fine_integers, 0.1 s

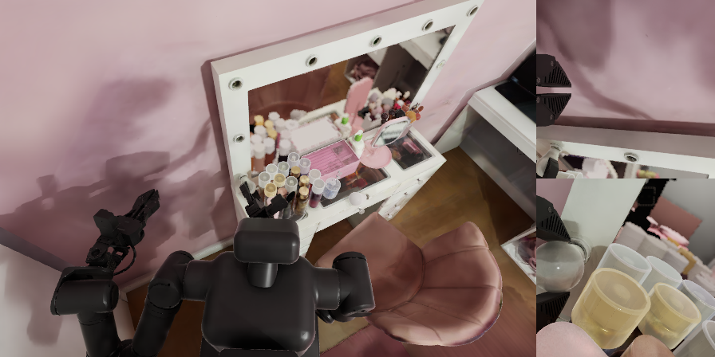R 449 77 129, 88 30 -36, -12 -60 -79, 60. L 267 356 378, 94 -22 -27, -23 -97 -1, 7. Camera -169 -7 1225, 52 0 -85, 4 -100 2
44863,7671,12936,-20062,7182,-11462,6002,26683,35595,37790,23848,-2838,18090,732

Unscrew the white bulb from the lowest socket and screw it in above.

44947,7576,12937,-20381,6616,-12302,4952,26682,35596,37787,23854,-2830,18076,720
